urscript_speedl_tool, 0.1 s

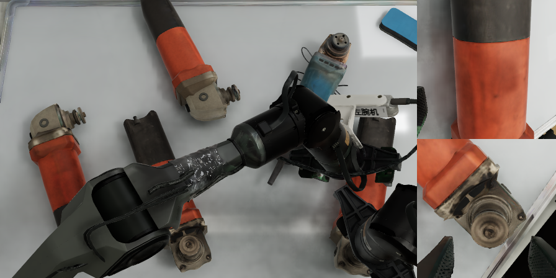R 217 744 124, 9 99 5, 49 0 -87, 52. L 226 790 249, 49 87 -9, 84 -50 -22, 92. Camera 886, -1 93 37, 100 1 0

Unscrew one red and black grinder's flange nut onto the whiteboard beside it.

speedl(in_tool([-0.003, -0.003, 0.065, 0.07, -0.02, 0.01]), a=5) # right
rq_move(126) # right
speedl(in_tool([0.000, 0.010, 0.109, 0.00, 0.00, 0.00]), a=5) # left
rq_move(22) # left
